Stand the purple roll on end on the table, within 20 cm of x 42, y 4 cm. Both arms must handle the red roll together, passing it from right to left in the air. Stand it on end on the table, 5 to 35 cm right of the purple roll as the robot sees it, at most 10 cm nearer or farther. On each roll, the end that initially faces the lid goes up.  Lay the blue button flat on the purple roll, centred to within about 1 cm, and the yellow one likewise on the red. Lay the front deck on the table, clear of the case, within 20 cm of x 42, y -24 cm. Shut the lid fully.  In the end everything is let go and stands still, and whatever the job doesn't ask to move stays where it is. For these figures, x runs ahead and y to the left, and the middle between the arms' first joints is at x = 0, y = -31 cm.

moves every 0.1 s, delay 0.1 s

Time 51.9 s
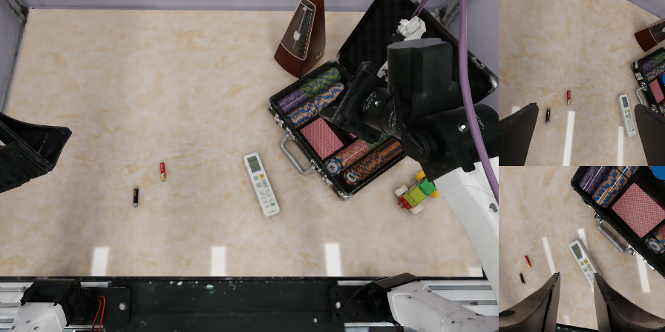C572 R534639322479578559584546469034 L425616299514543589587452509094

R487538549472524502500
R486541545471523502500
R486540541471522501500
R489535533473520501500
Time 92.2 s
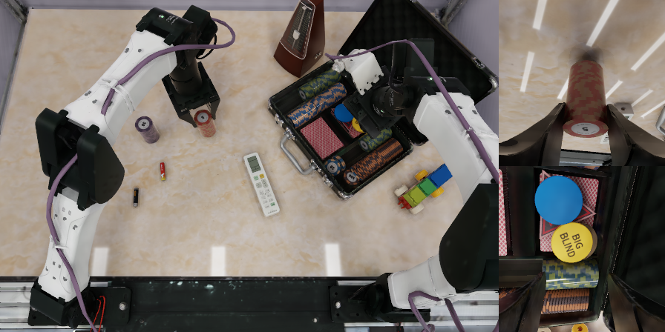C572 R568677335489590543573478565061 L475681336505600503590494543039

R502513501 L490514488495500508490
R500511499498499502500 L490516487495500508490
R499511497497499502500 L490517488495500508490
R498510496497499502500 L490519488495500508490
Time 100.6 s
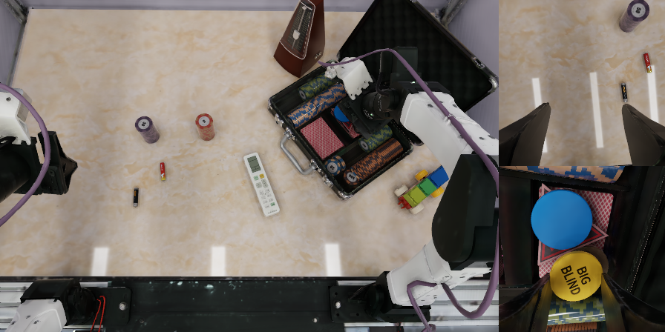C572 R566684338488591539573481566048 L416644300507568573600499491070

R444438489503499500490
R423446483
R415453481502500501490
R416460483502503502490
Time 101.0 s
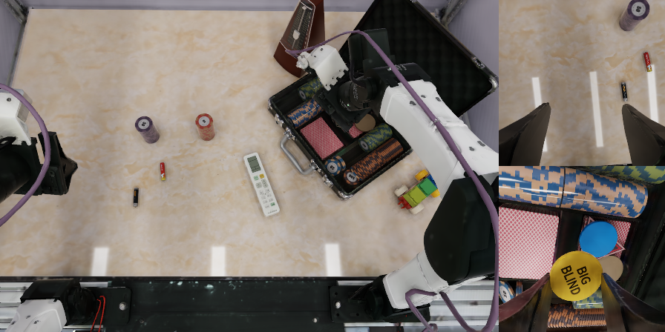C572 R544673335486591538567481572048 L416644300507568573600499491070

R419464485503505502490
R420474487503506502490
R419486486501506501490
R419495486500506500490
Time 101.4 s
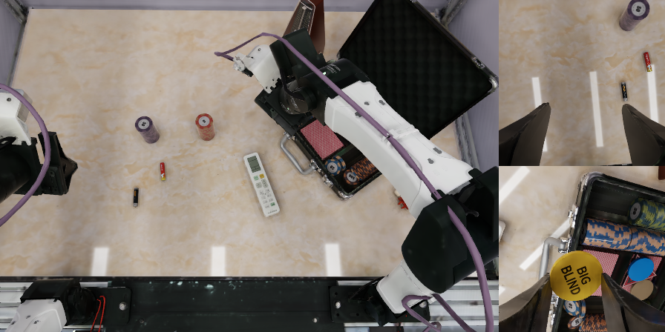C572 R515667330483590540565480573048 L416644300507568573600499491070

R420496487500506500490
R430494490502507501490
R441493492502507501490
R454493494502507501490
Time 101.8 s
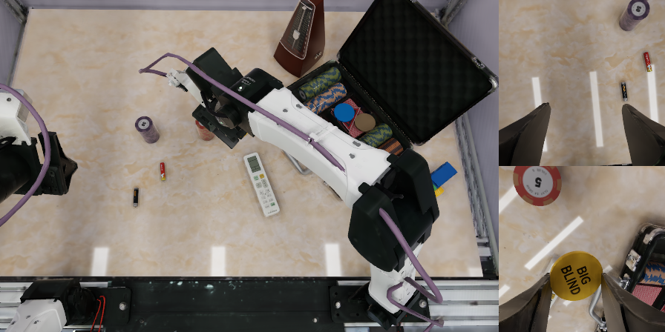C572 R488671325484591538564480574048 L416644300507568573600499491070

R460494496502507501490
R476492498502506501490
R490489499502505501490
R502485501502505500490
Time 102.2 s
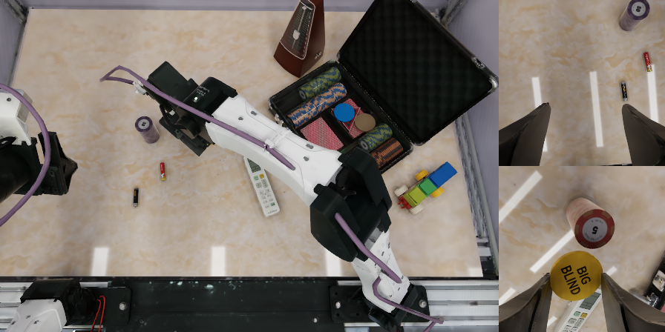C572 R477675323485591538565480573048 L416644300507568573600499491070

R505481505503504501490
R504481505503504501490
R503481505503503502490
R502483505503502502490
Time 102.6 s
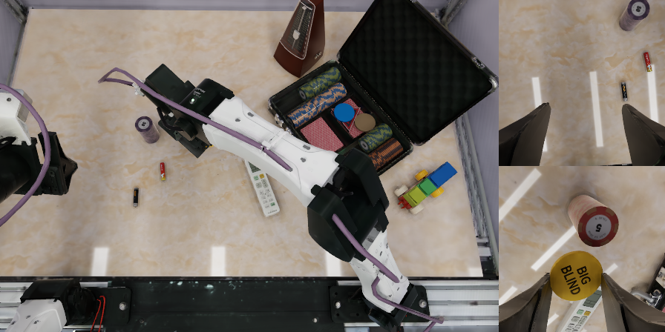C572 R477673323486591539567479571048 L416644300507568573600499491070

R503487504
R502489502
R501490501
R500490501
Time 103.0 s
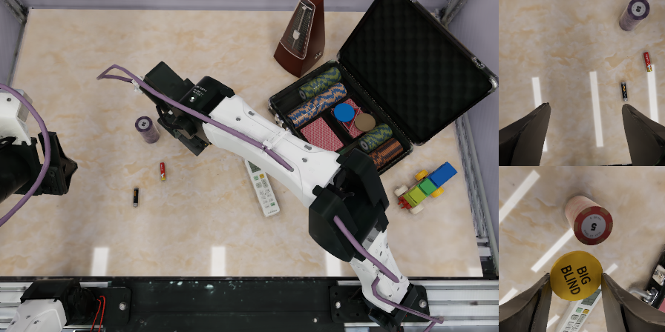C572 R478672323487591540567479571048 L416644300507568573600499491070

R500491501
R500491501
R500492501
R500496501
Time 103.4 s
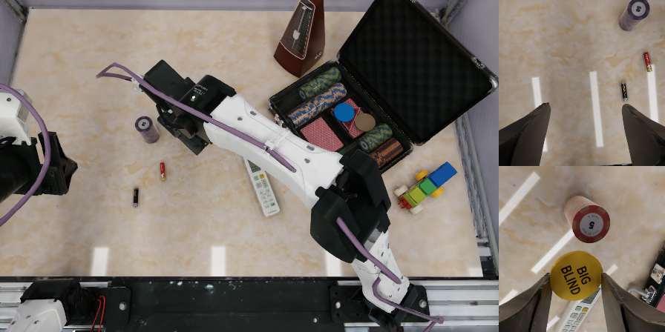C572 R477670323485590541568479571048 L416644300507568573600499491070

hold
R500503500
R500504500
R500504500
R500504500
R500503500
R500503500
R500503500
R500503500
R500503500
R497505507
R494508515
R491510521501500500490
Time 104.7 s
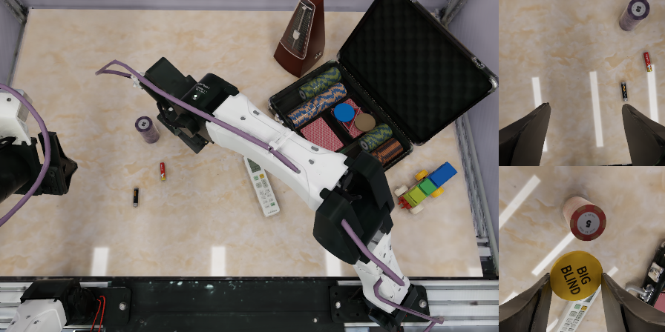C572 R477668325484589542568479570048 L416644300507568573600499491070

R490515523
R495520514498499497490
R495522510498498496490
R496521507498498496490
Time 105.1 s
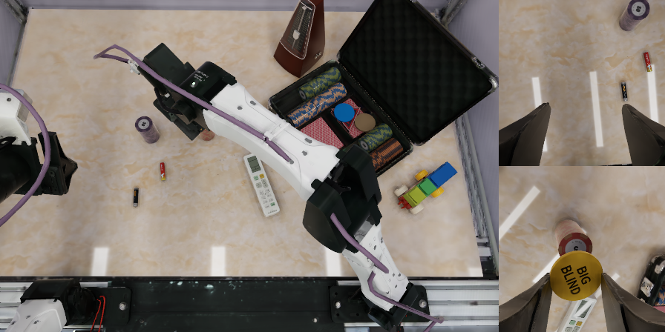C572 R475670331483588545570478569048 L416644300507568573600499491070

R496518507498498497490
R497519506498499497490
R499521504498499497490
R499520502498499497490
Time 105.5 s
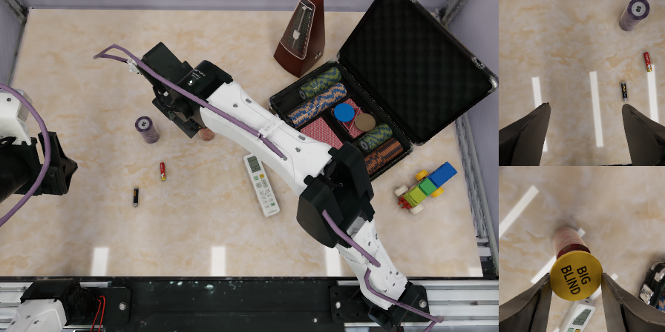C572 R474671333484588545569478569048 L416644300507568573600499491070

R498521501498499498490
R498524500498499498490
R499525500498499498490
R500525498497499497490
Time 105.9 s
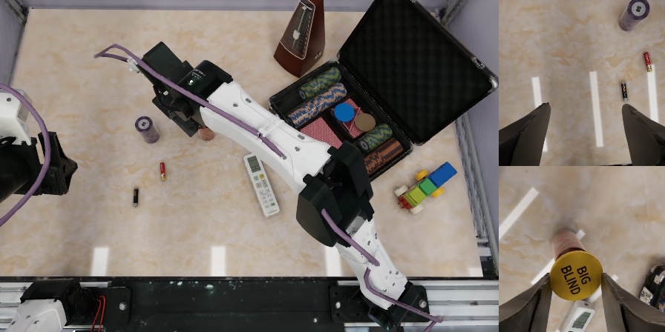C572 R473672334483587546569478569048 L416644300507568573600499491070

R501523498497499496490
R500519498497499497490
R500519498497499497490
R500519498497499497490
R501518498498499497490
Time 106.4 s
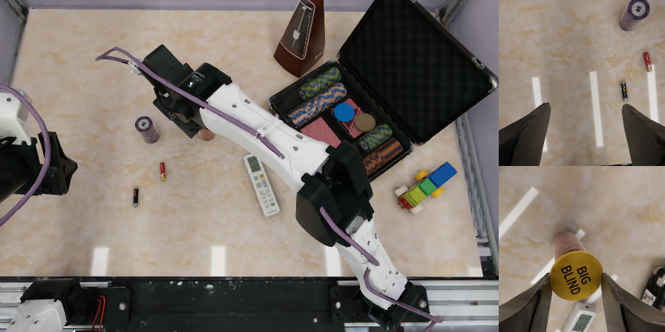C572 R473674334484588545569478569048 L416644300507568573600499491070

R501514498498499498490
R501507498
R500502499
R500502499
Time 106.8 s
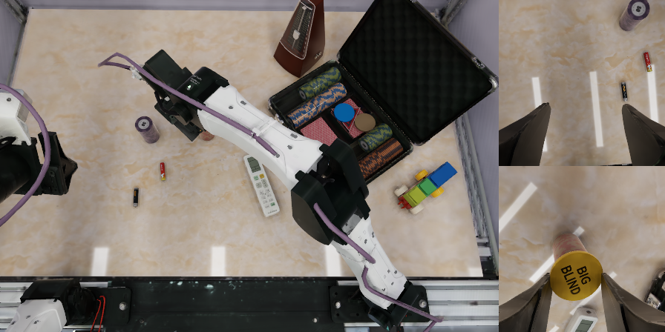C572 R474677334485589544568477569048 L416644300507568573600499491070

R500502498
R500501499499500500521
R500500501499500500521
R500500500499500500520
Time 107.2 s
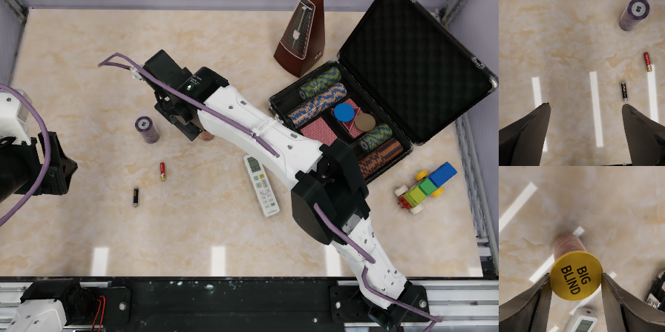C572 R474677334485589544568477570065 L416644300507568573600499491070

hold
R502483494
R505468487
R512456482501501501493
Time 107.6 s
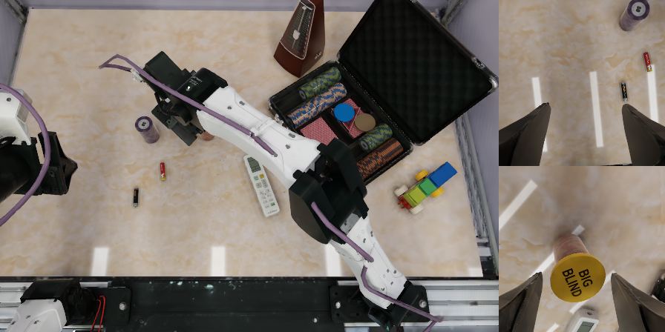C572 R474679333486590542568477570068 L416644300507568573600499491070

R519443479502502503493
R539442487505506507494
R557445495507509511500
R573457506508513514500
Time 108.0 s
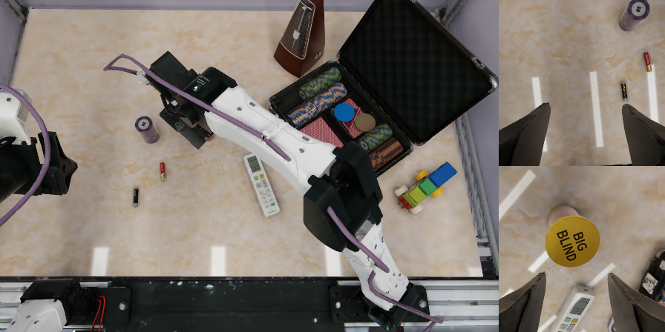C572 R484672326488591540568478570061 L416644300507568573600499491070

R581466520510515517500
R580474526512515518500
R575479524512513518500
R570482523513510518500
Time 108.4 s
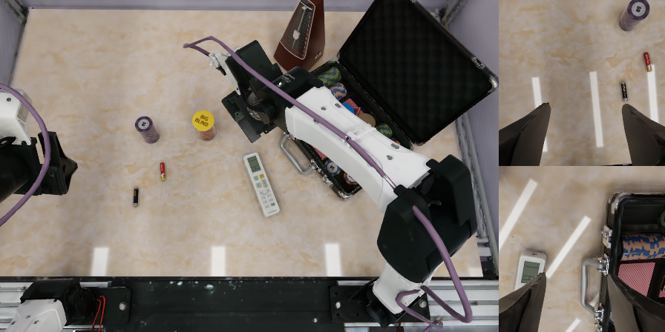C572 R515670331488588546583483553061 L416644300507568573600499491070

R569484524513509517500
R570489524514509517500
R571492524514509516500
R561497523514506514500
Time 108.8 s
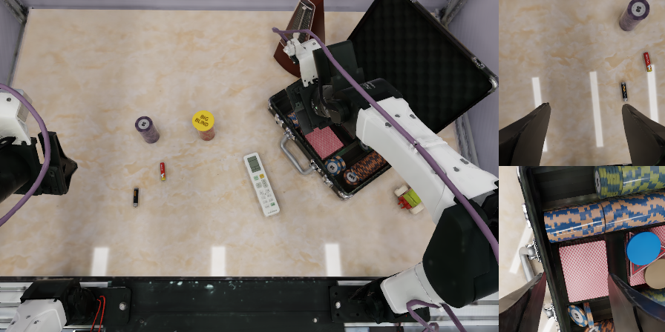C572 R542674335486584552592492538061 L416644300507568573600499491070

R553499523513504512500
R533505523513500509500
R519512523511497507500
R504509519509495505500
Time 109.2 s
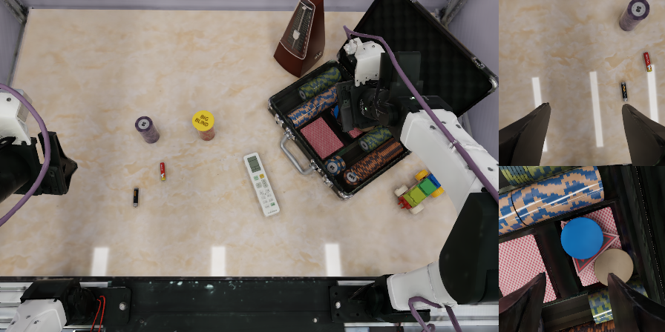C572 R559679339484579559596498529061 L416644300507568573600499491070

R497504514506495503500
R494495510506496502500
R495488510506497502500
R496489508505498502500
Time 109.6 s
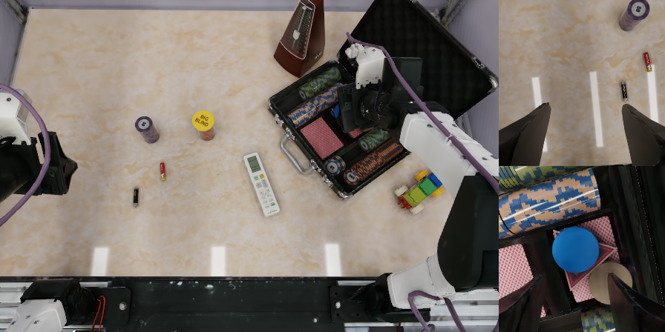C572 R559682341481578560595499532061 L416644300507568573600499491070

R496490506504498502500
R497491505504499501500
R498492505503499501500
R499493503
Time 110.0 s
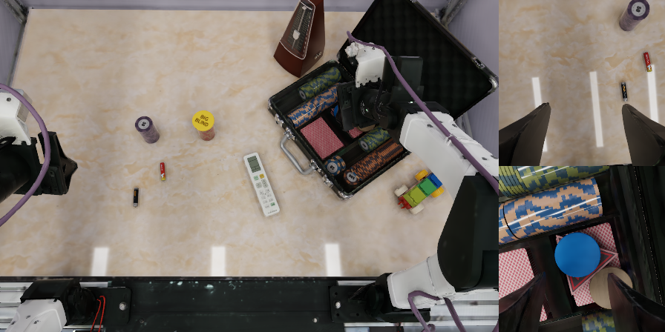C572 R558682342479577561594499533061 L416644300507568573600499491070

R499493502
R500494502
R501494502
R501494502
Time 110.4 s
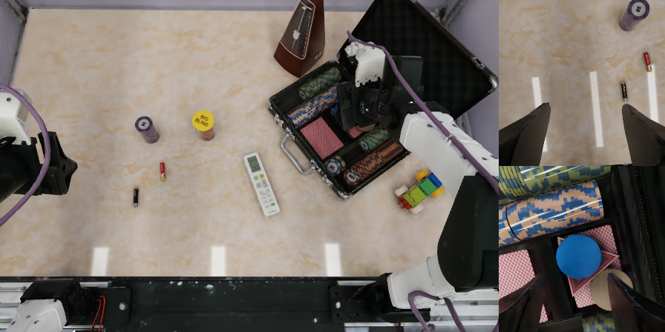C572 R558681342478576561594500534061 L416644300507568573600499491070

R501494502
R501495502
R501495502
R501497501
R500498501
R500498501
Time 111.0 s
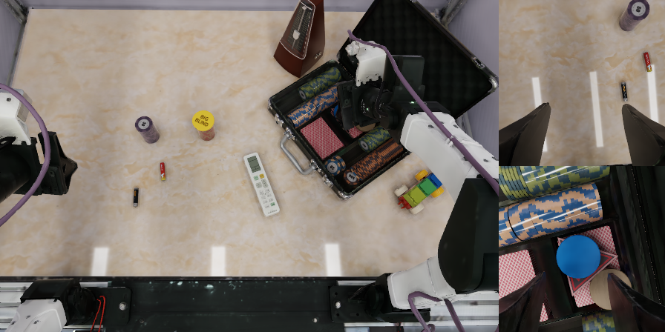C572 R558680343478576562594499534061 L416644300507568573600499491070

hold
hold
hold
hold
hold
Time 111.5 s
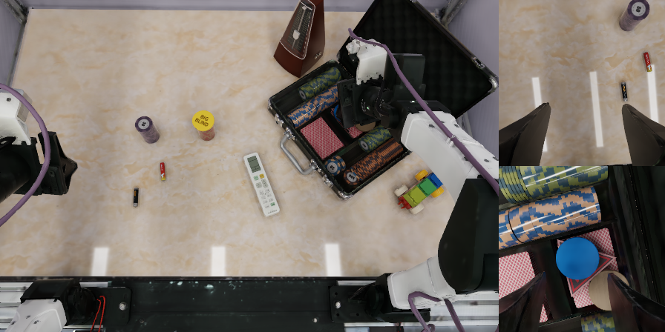C572 R558680343478575562594499534061 L416644300507568573600499491070

R499508501
R498512502
R498513503
R497516504
R497520503
R497521502
R498525501
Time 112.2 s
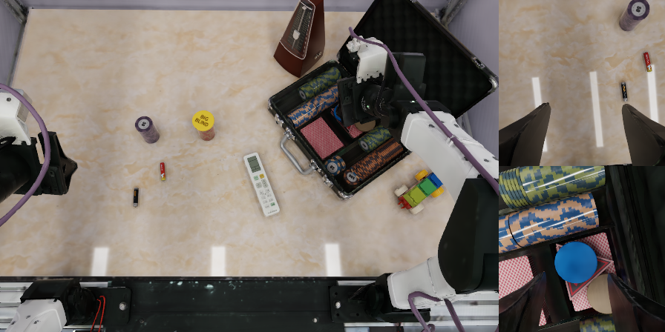C572 R558679345478574564594498534061 L416644300507568573600499491070

R498527500497500500500
R498527499497500500500
R497528499497501500500
R497529498496501500500
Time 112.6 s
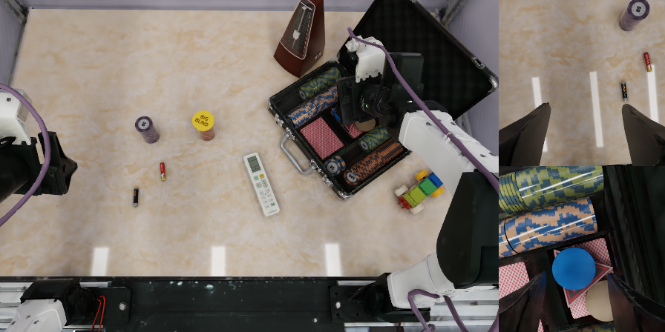C572 R558681346478573565594498534061 L416644300507568573600499491070

R497530497496501500500
R497529495495500500500
R497526494495500500500
R497525492495500500500
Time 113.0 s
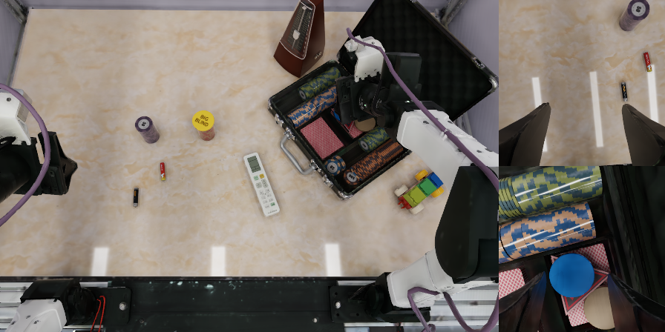C572 R558682347478572565594498534061 L416644300507568573600499491070

R497524492495500500500
R497524492495500500500
R497523492495500500500
R498517493496500500500
